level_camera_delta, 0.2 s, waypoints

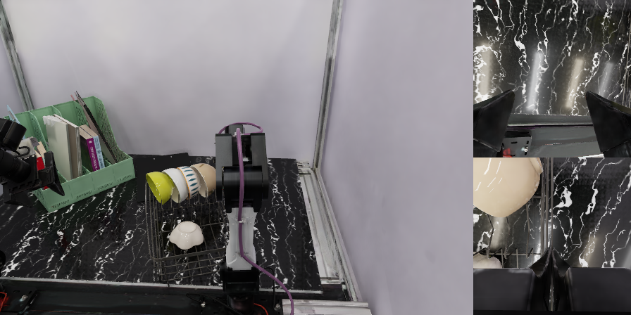R -24 612 895, -17 76 62, 97 0 26, 3. L -526 551 779, 16 79 59, 94 -30 16, 92. Camera 732, 0 48 88, 100 0 0

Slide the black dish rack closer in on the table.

R495502509502511501497 L500500500
